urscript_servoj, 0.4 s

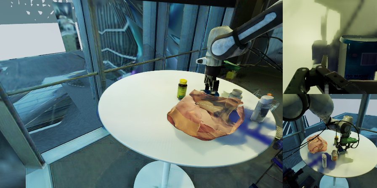R joints -21 42 14 -92 -13 125 -54, 661 -117 20, -9 2 -100, -78 61 8, 80. Camera 281 567 404, 75 -45 -48, -53 -85 -2
servoj([-0.3741, 0.7288, 0.2366, -1.5976, -0.2343, 2.1882, -0.9368])
rq_move(22)

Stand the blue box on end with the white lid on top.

servoj([-0.1479, 0.8446, 0.1171, -1.3680, -0.4109, 1.9279, -0.7414])
